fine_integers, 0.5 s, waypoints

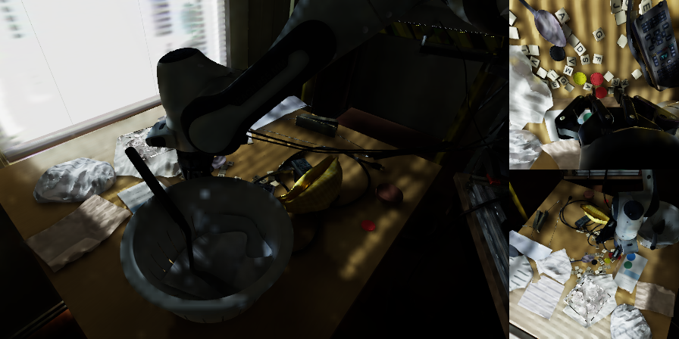R 719 24 19, -3 -1 -100, -84 54 2, 48. Camera 466 484 534, 20 -74 -64, -96 -28 2
71913,2421,1861,15011,-27287,-60,4768

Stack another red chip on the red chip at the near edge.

72629,2374,1197,15220,-27433,7,4748
